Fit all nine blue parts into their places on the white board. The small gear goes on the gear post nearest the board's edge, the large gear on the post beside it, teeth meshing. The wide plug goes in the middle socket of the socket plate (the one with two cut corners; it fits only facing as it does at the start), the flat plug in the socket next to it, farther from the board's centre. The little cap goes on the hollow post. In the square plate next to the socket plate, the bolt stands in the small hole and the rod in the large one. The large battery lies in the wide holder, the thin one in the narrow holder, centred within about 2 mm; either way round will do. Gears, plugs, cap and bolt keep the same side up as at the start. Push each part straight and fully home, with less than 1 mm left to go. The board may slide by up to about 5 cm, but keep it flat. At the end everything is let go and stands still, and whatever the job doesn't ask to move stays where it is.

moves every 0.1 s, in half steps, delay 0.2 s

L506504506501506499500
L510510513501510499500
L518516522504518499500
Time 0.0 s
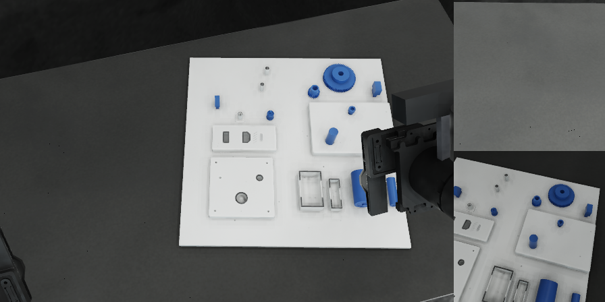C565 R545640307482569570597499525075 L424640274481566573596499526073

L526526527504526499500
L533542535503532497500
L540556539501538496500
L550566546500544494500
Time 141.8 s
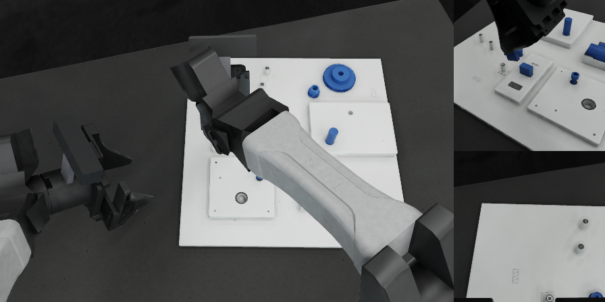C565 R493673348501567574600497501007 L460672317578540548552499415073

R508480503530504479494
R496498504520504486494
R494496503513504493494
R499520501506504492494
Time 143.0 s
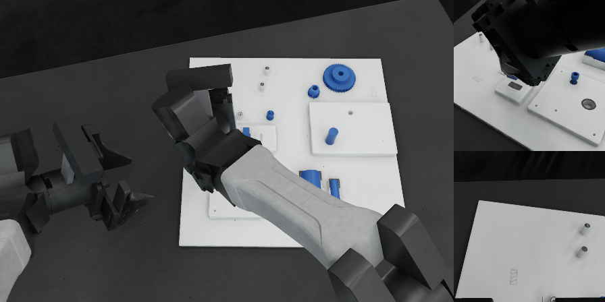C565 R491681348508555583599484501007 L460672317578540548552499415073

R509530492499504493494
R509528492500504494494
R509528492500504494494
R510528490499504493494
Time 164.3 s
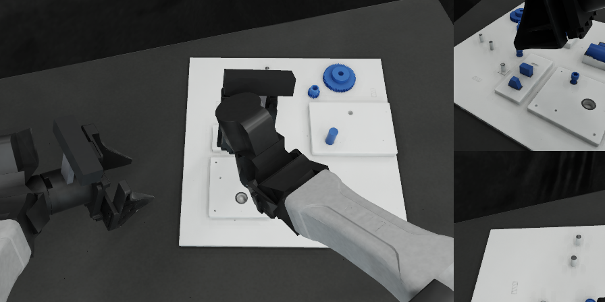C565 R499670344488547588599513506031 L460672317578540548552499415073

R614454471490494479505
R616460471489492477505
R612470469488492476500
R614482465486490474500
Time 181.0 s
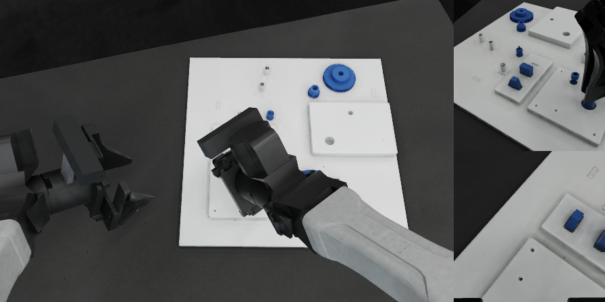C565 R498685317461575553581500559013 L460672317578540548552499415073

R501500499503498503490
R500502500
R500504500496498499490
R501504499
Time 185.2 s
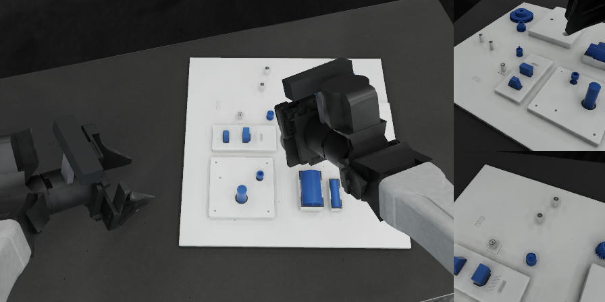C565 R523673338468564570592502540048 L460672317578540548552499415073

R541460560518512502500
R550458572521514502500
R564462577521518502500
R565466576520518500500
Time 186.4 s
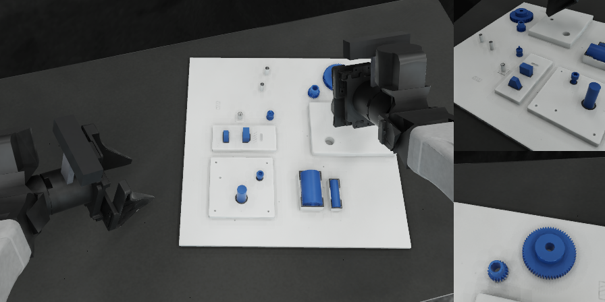C565 R546681357484565574598502519047 L460672317578540548552499415073

R509458544520512500500
R511458543520512500500
R511460543520512500500
R511458540520512500500
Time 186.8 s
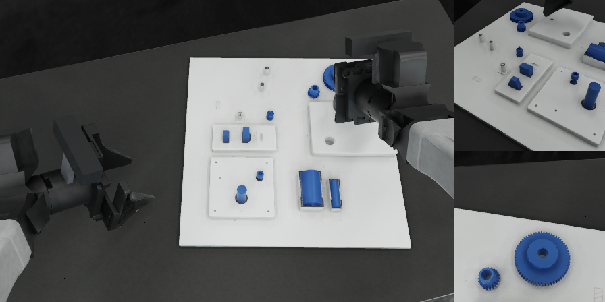C565 R547682359485565575598502518047 L460672317578540548552499415073

R509454536520510500500
R508452531520510500500
R507448530520510500500
R507448530518508502500
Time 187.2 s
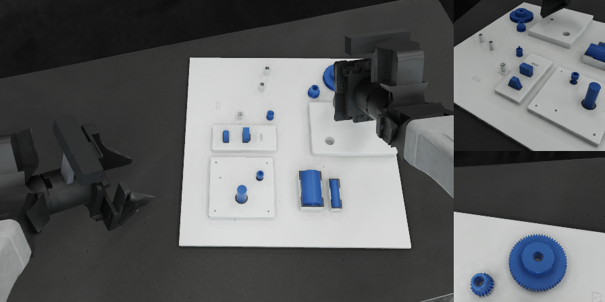C565 R548683361487564575599502516047 L460672317578540548552499415073

R505450528517508500500
R505450528517508500500
R505456523517506500500
R503468514511504500500
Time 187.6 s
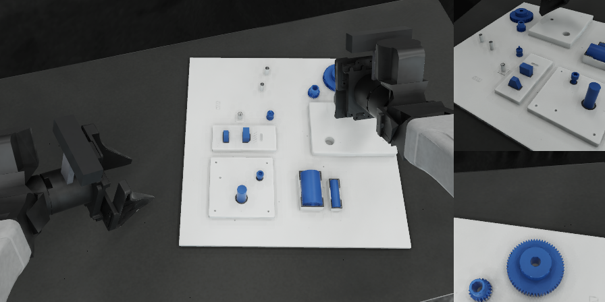C565 R548682363488563577599501515047 L460672317578540548552499415073

R500476506507502502500
R500482500
R499484499
R499484499
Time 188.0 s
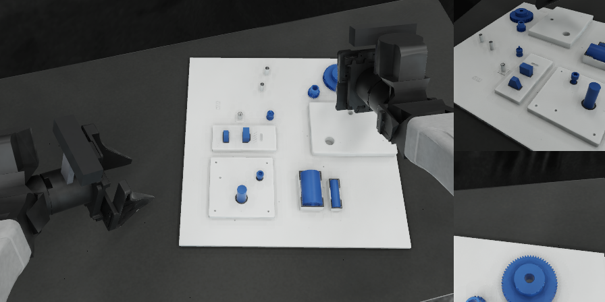C565 R549679365490559580599501512047 L460672317578540548552499415073

R499486499
R499486499
R499488499
R499492499
hold
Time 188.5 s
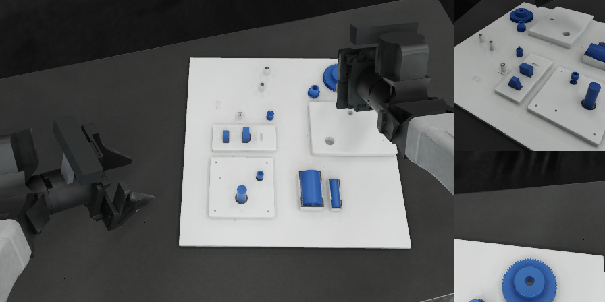C565 R549678365490558581599501512047 L460672317578540548552499415073

R500506497
R500506497
R500506497
R500506497
R499506496
R500506497
R500506497
R500506497
R498504513
R498504527
R496510545
R496528554
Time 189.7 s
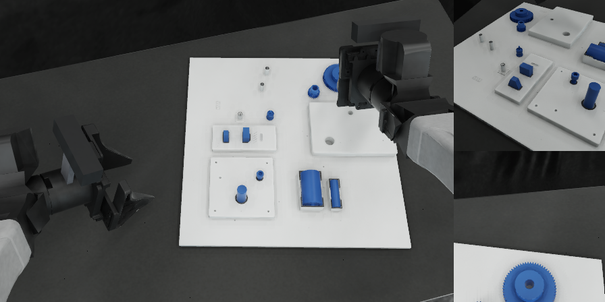C565 R549676366490557582599501512047 L460672317578540548552499415073

R496566548489500497500
R498590535483500497500
R500590525482500495500
R500582517483500497500
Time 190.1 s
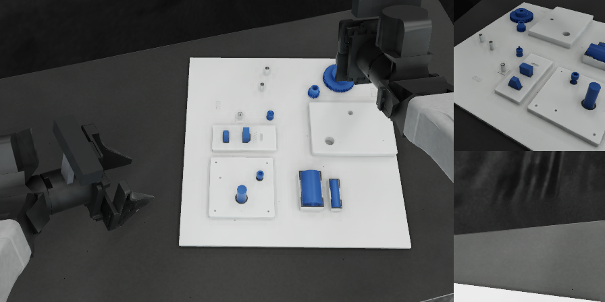C565 R548671376489551585599501512047 L460672317578540548552499415073

R498568513487498498500
R500560508489498497500
R500560506489498497500
R500564506490500498500
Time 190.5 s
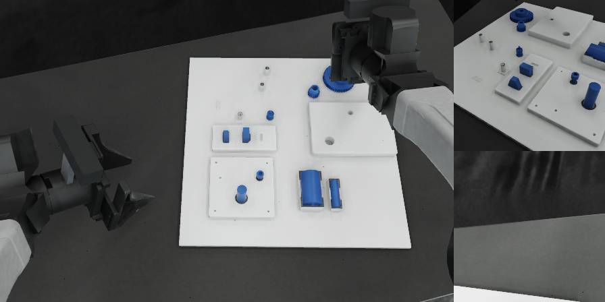C565 R547677379489554584599501512047 L460672317578540548552499415073

R501564504490500498500
R501564504490500498500
R500560506492500497500
R500554506493498498500
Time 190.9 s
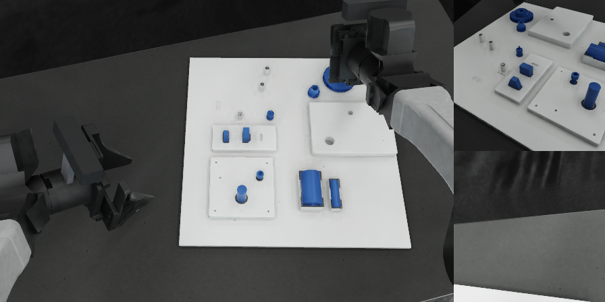C565 R547680380490555583599501512047 L460672317578540548552499415073

R500548506
R498542507
R501542507
R501542507
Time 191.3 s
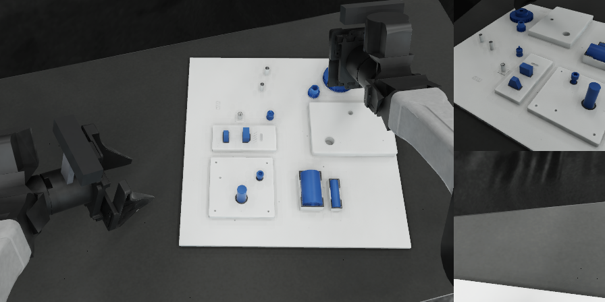C565 R548682379490556582599501512047 L460672317578540548552499415073

R501540507
R498542507
R500536506
R500520503
R499500504
hold
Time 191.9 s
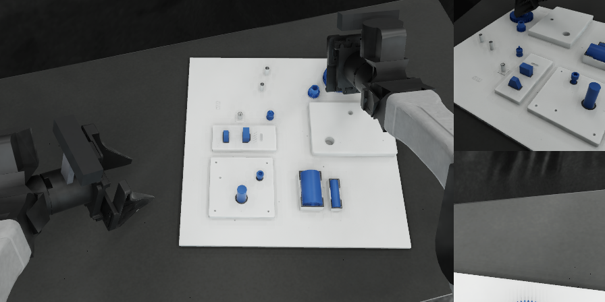C565 R548688380490559580599501512047 L460672317578540548552499415073

hold
R500500500500500500485
R500500500500500500485
R500500500500500500495
hold
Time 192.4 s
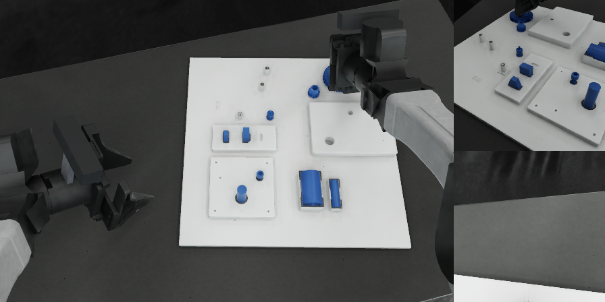C565 R548688380490558581599501512035 L460672317578540548552499415073

R500500500500500500468
R500500500500500500468
R500500500500500500471
R500500500500500500471
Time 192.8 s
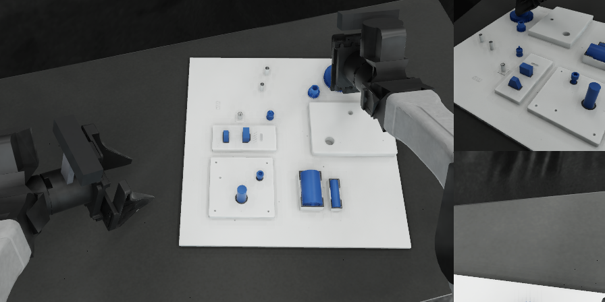C565 R548688380490558581599501512030 L460672317578540548552499415073

R500500500500500500471
R500474503506500500490
R499446504510500502490
R500414506516500502490
R500382508523500503490
R500362508525500503490
R500346508528500503490
R500346506528500503490
R500354503528500503490
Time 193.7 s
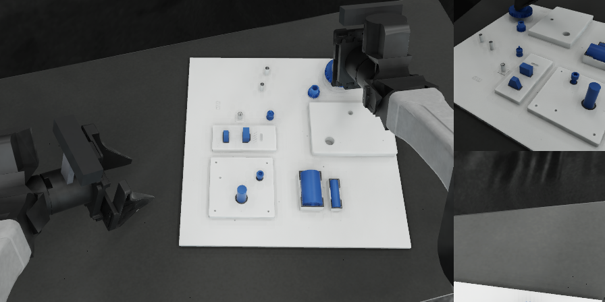C565 R548682381490555583599501512030 L460672317578540548552499415073

R479380495520496503490
R456400489513492502490
R431432483506488500490
R413460476496484499490
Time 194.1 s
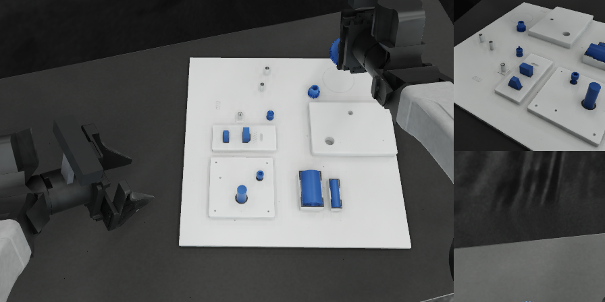C565 R547670382489548587599501512030 L460672317578540548552499415073

R416478470492484497490
R418496470487484496490
R426518469483484494490
R428536469480484494490
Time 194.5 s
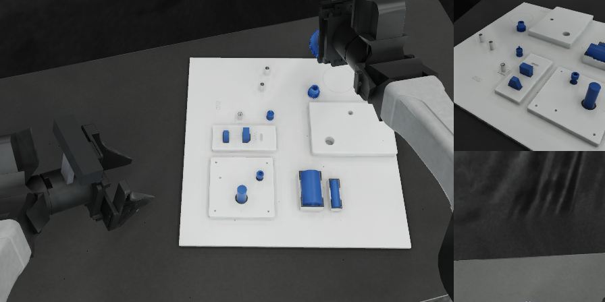C565 R535665382482546587598501519030 L460672317578540548552499415073

R426554466476484493490
R419564462475480491490
R433554465478484491490
R440546464482484493490
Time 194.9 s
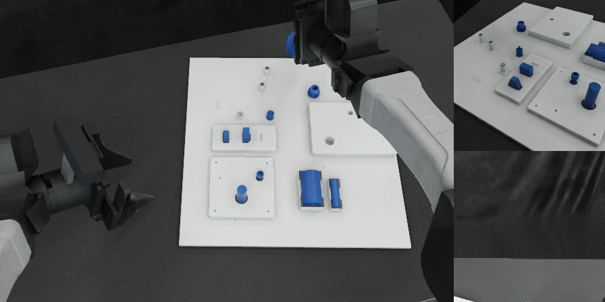C565 R525666381477549584597501526030 L460672317578540548552499415073

R448538467485488495490
R454538470487490496490
R462542472490494496490
R472538474490496496490
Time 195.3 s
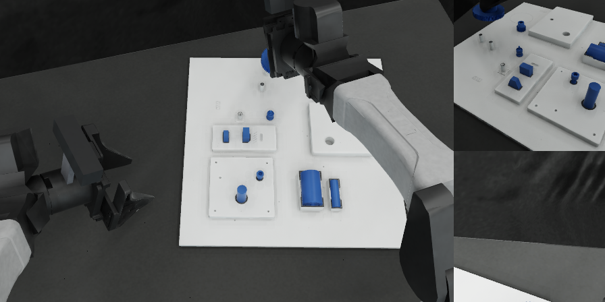C565 R515672378472554579594501533030 L460672317578540548552499415073

R476538476492498497490
R482542478492500497490
R486544480493500498490
R489546480493500498490
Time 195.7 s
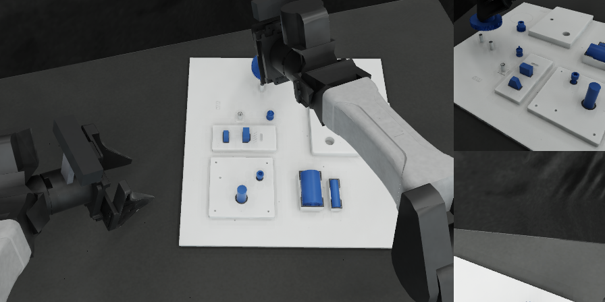C565 R511674377470555578594501535030 L460672317578540548552499415073

R490548481493502498490
R490546481493502498490
R490546481493502498490
R492546480494502497490
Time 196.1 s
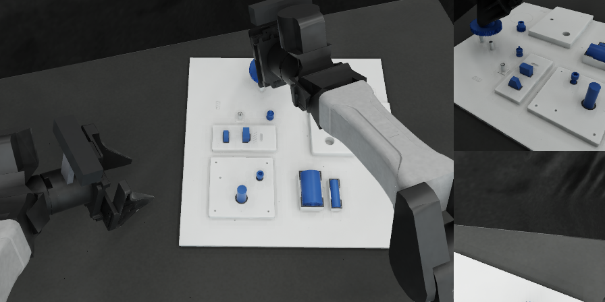C565 R510677376470556577593501536030 L460672317578540548552499415073

R495542480494502497490
R496540482494502497490
R497536483493502498490
R497532483493502498490
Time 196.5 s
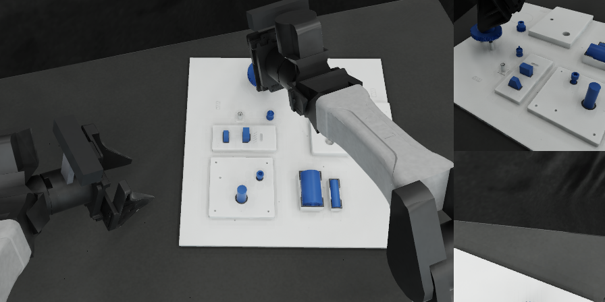C565 R509679376469556577593501536030 L460672317578540548552499415073

R497530483493502498490
R497530483493502498490
R497530483493502498490
R497526483494502497490
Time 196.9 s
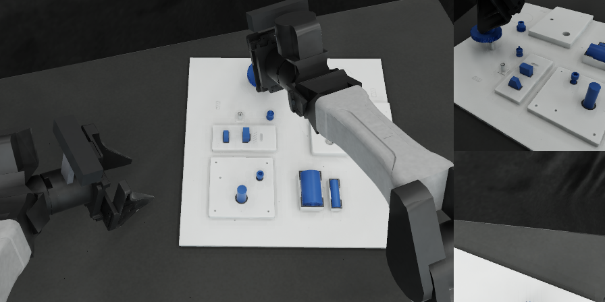C565 R509680376469556577593501536030 L460672317578540548552499415073

R497518489
R499506496
hold
R503496503
